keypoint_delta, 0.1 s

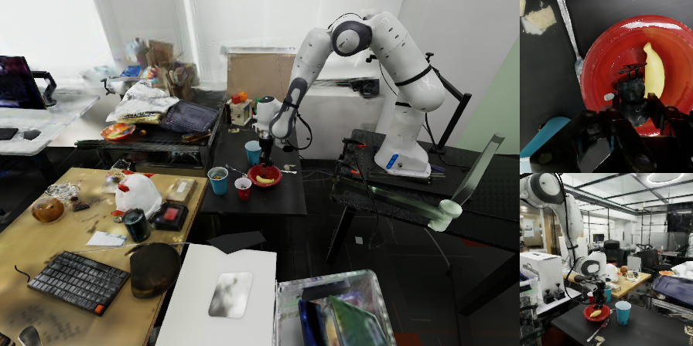R 31 823 1053, 2 100 -1, -31 -1 -95, 31. Camera 926, 0 64 76, 100 0 0

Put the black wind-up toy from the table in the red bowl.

R497511502487500472503500532
